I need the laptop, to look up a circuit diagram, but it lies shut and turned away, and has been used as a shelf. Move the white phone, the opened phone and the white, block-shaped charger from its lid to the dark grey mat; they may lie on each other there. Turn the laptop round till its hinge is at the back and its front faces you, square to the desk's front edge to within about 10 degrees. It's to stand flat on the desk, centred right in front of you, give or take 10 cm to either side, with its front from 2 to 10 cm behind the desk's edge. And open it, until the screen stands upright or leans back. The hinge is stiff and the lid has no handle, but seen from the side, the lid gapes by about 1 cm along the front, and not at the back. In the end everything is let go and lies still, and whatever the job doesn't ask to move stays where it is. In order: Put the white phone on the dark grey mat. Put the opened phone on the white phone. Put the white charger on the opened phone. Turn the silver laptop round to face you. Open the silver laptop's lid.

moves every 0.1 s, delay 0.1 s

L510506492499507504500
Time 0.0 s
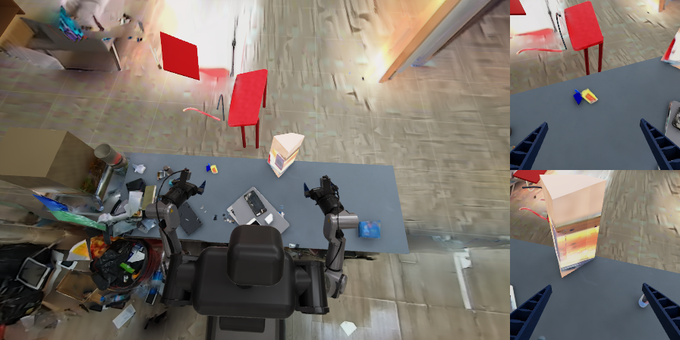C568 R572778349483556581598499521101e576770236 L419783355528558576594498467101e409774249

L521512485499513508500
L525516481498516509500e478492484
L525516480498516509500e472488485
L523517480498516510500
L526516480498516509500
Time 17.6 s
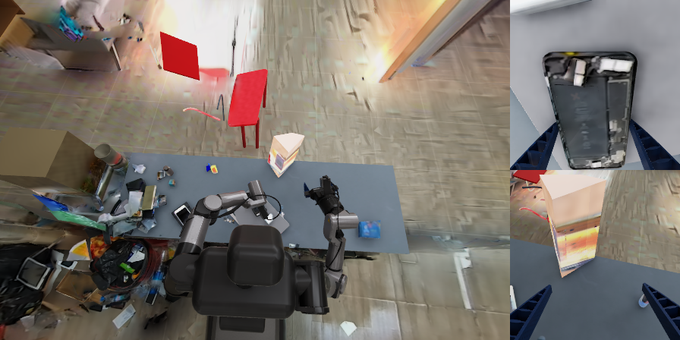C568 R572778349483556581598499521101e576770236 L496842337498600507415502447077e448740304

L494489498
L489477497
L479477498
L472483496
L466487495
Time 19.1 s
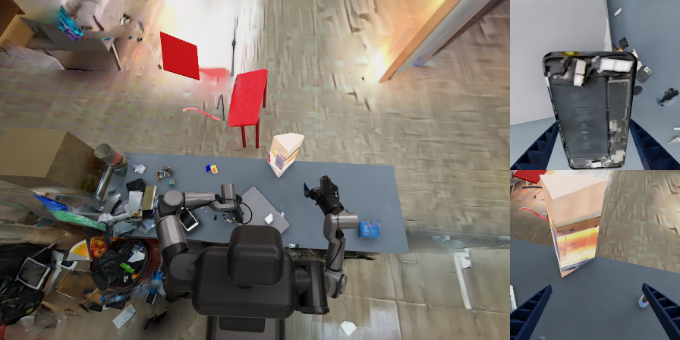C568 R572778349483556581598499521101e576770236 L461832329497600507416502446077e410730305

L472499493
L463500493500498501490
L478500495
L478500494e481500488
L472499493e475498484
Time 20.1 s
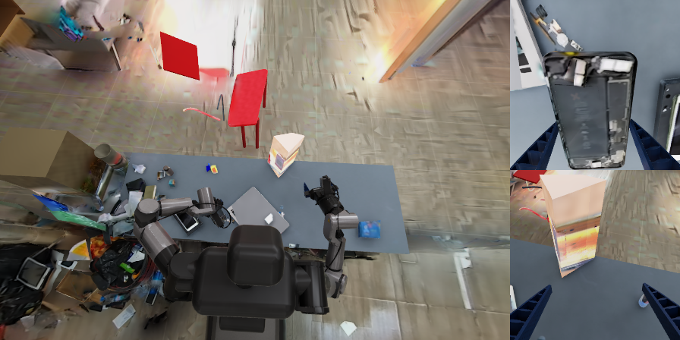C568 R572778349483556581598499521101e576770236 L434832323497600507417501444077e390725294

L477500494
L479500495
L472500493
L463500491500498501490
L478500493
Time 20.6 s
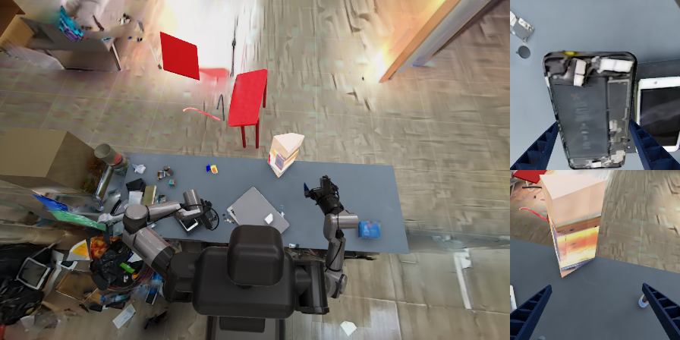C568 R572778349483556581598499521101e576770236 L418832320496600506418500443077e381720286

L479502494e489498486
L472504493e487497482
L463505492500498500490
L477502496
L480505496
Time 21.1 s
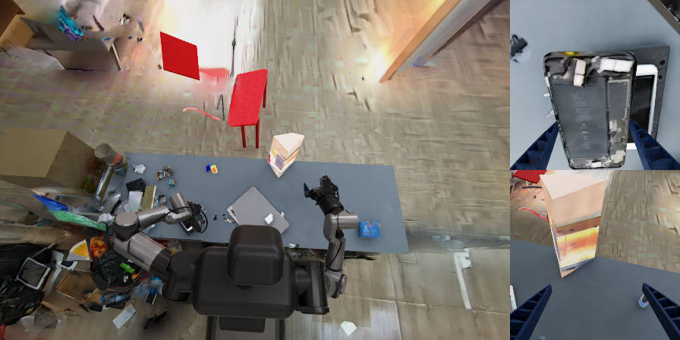C568 R572778349483556581598499521101e576770236 L404834317496600506419500441077e376718279

L480508496
L476508494499498501490
L482506496
L486505497
L490503498
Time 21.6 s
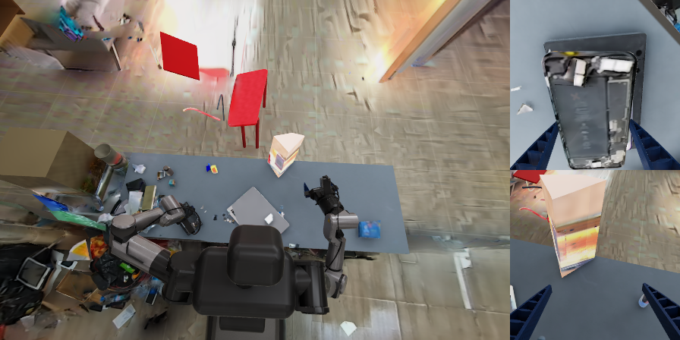C568 R572778349483556581598499521101e576770236 L395837315496600505420500441077e374717276

L495505499
L498507500
L500507499
L500506500
L499506500
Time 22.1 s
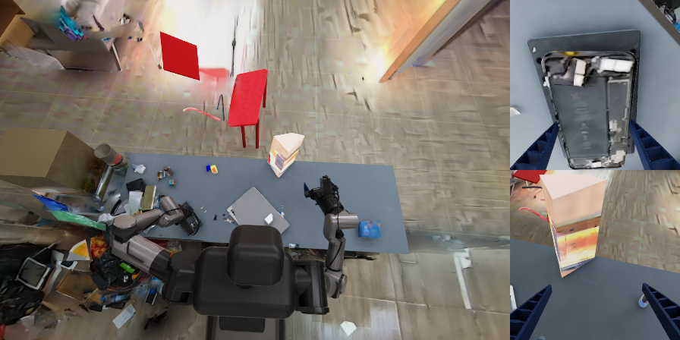C568 R572778349483556581598499521101e576770236 L393840314496600505420500440077e374718276

L499506500
L499505500
L500503500
hold
hold
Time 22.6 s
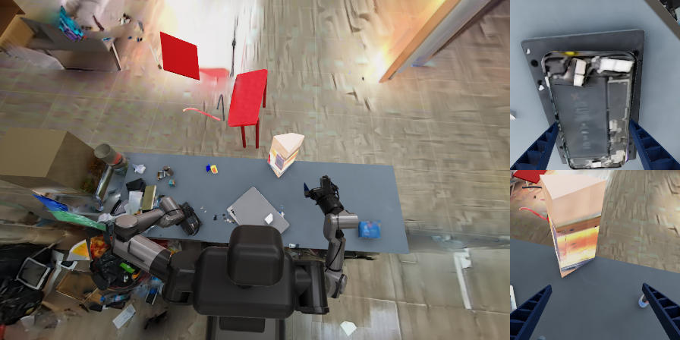C568 R572778349483556581598499521101e576770236 L393842314496600505420500440077e374720276

hold
hold
L500500501500500500519
L500500501500500500519
L500500500500500500515
hold
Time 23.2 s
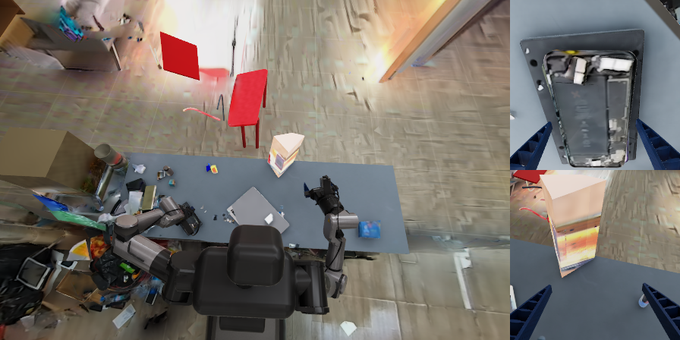C568 R572778349483556581598499521101e576770236 L393842314496600505420500440093e374720276

hold
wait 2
L505488500500498500500
L510476500500496499500
L522478503501492497500
L531485503501488496500
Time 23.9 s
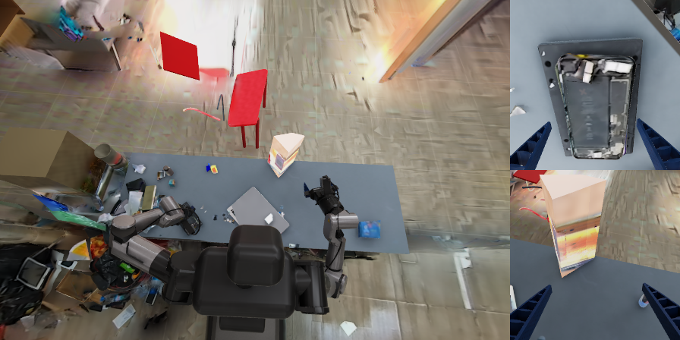C568 R572778349483556581598499521101e576770236 L396837313497600505423501436094e374717276

L533489501500490496500
L533491502500490497500
L535492502500489497500
L534493502500491496500
L533495502500490496500
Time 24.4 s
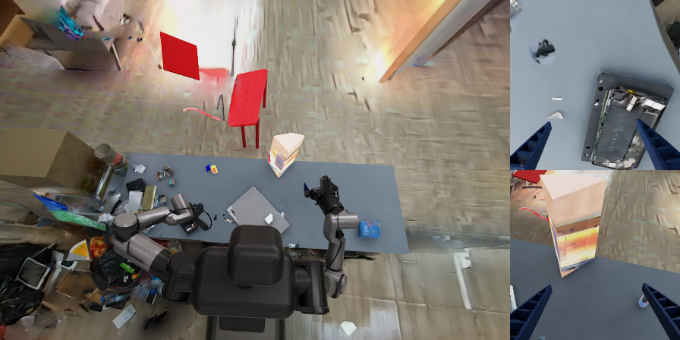C568 R572778349483556581598499521101e576770236 L413832313502600504439505421094e376719279

L535497501500488496500
L534497501500490496500e506516505
L533498501500490496496e507517504
L535500499500488496500
L533500499500490497500
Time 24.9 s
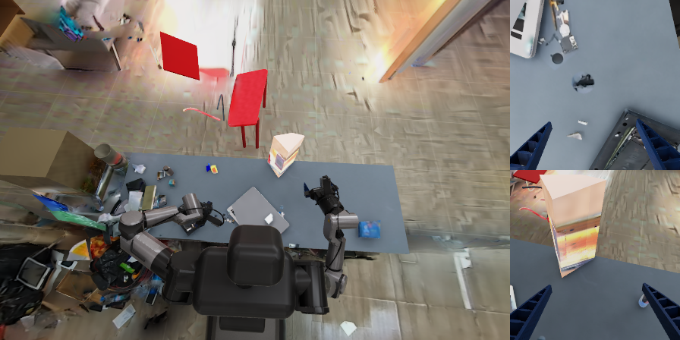C568 R572778349483556581598499521101e576770236 L430831314508600505458508409092e379725282

L533499499499490496500
L535499499499488496500
L533499500500489497500
L533499500500490496495
L535499500500489496495
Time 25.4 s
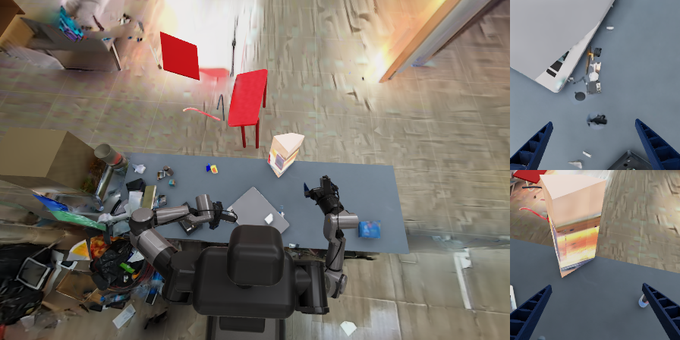C568 R572778349483556581598499521101e576770236 L447831313513599506479509403090e386733287

L532499500500489497500e514521502
L533499499500489496500e515522501
L534500499499488496500
L532500499499489496500
L532500501500489496495
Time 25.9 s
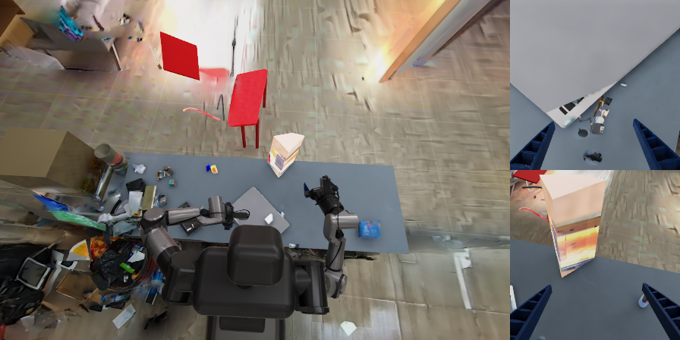C568 R572778349483556581598499521101e576770236 L465831312519598509501509400086e394743289

L533500500500488497495
L532500499500489497500
L532500500500489496500
L533500500499488496500
L531499499499489497500
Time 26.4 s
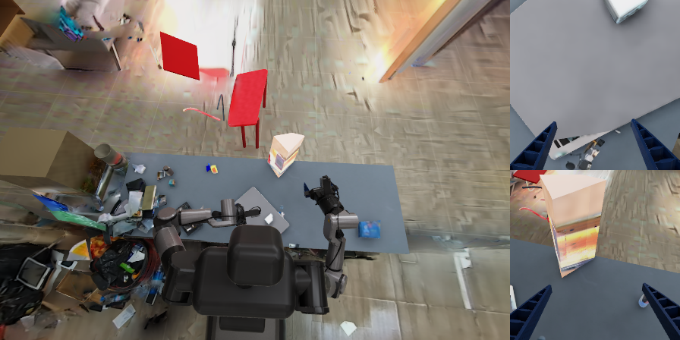C568 R572778349483556581598499521101e576770236 L482831312523596513523508403082e405751291

L532499500500489497500
L534500500500488496500e527508505
L532500499499489496500e525505506
L531499501500489497494
L532499501500488497494
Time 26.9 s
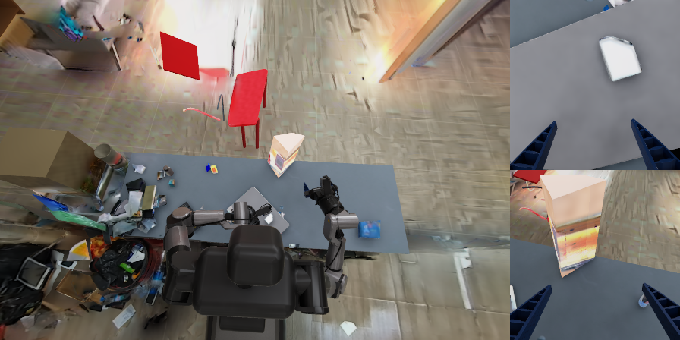C568 R572778349483556581598499521101e576770236 L497831312526595517542504409082e417756292

L530500500500490497500
L518500501500494498500
L513500501500495499500e512495507
L513500501500494499500e513493509
L515498501500496499500
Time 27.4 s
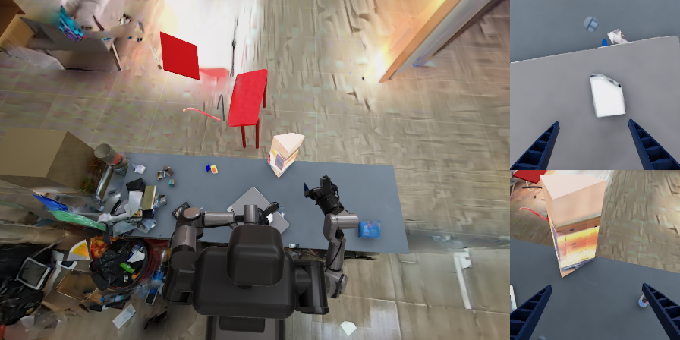C568 R572778349483556581598499521101e576770236 L509831312527594521557502418076e427758292

L512499501500496499500
L509500502500497499500
L506500502500497499500e506493507
L506499502500497499500e506491509
L505499502501499500500
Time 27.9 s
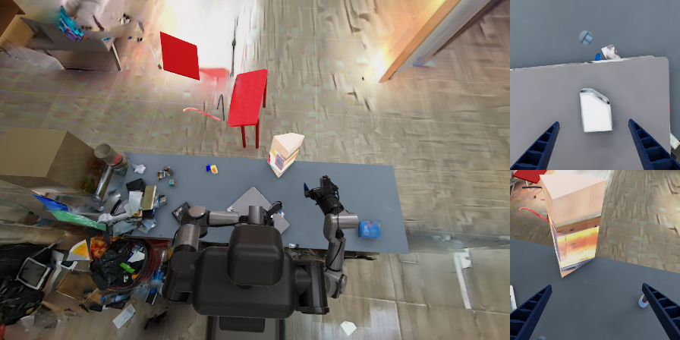C568 R572778349483556581598499521101e576770236 L516831311528593522563500422076e433757294

L506500501501498500500
L506500500500498500500
L503500501
hold
L500499502
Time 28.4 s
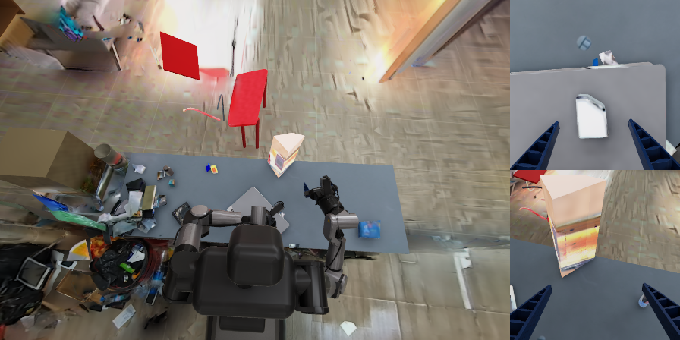C568 R572778349483556581598499521101e576770236 L518831311528593523564500423076e436756294

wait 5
L499510500500498500500
L497520499500496499500
L496524496500497500500
L497521496500498500500
L500515497
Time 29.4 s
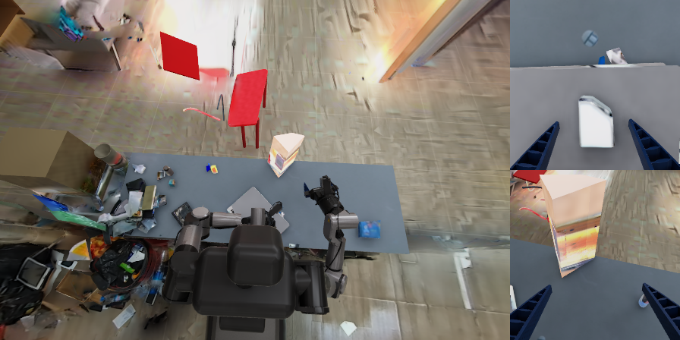C568 R572778349483556581598499521101e576770236 L518837312527593525568500426076e436758292

L499512498
L500506498499500500460
L499503498499500501460
L500502498500500500460
L500501499500500500460
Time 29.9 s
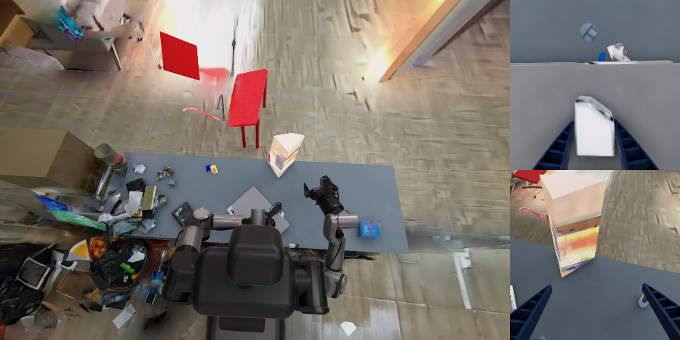C568 R572778349483556581598499521101e576770236 L517841312526593525568500427041e436760291

L500501498500501500463
L500501498500501500463
L500501499500500500463
L495489499
L490477499
L479478502
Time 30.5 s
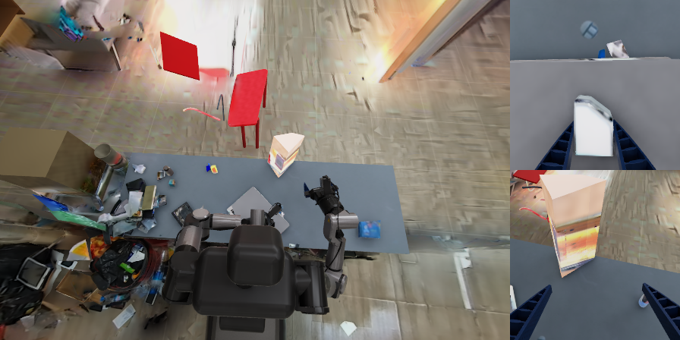C568 R572778349483556581598499521101e576770236 L516839311526593524568500427039e434759291

L471485504
L465490503e465498496
L480493500e479501495
L479495500
L471494501
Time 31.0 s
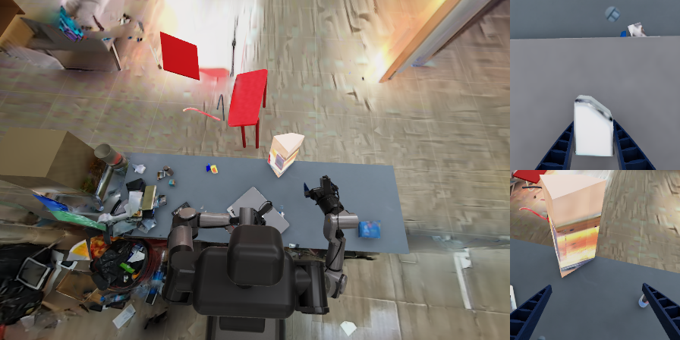C568 R572778349483556581598499521101e576770236 L503832311526593525568500427039e421757292

L463495503
L480496501
L480498501
L472498500
L462500502
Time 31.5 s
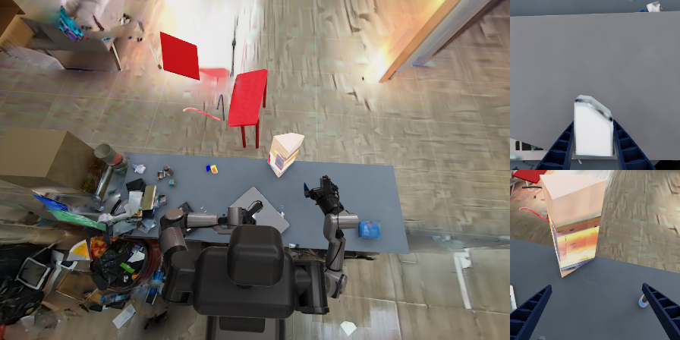C568 R572778349483556581598499521101e576770236 L489831312527593525568500427039e408753290

L479499501
L479499501
L472498500
L462500501
L479499501
